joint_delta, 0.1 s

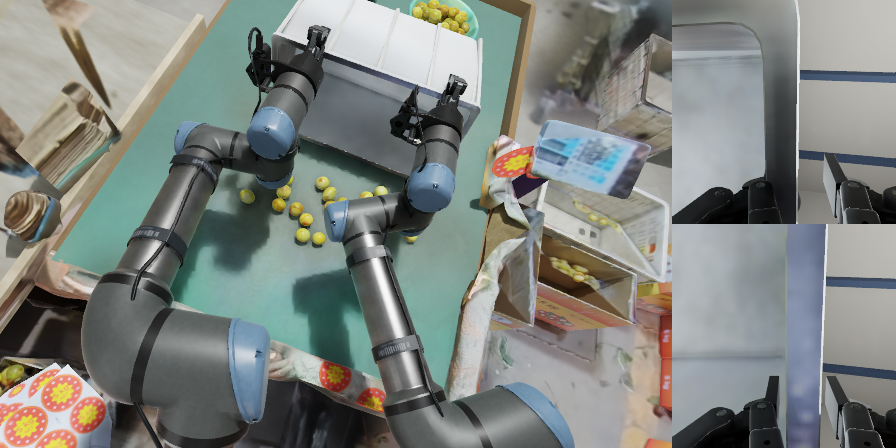R joints -61 -164 -24 -5 59 -87, 1043 -41 292, 98 -5 -18, 18 3 98, 33. L joints -83 -156 -41 7 81 -91, 1052 247 292, 99 -4 -16, 16 2 99, 32. Camera 426 145 858, 38 -6 -92, 26 -95 16

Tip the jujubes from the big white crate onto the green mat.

R502511480509498500529 L500508484501499499530
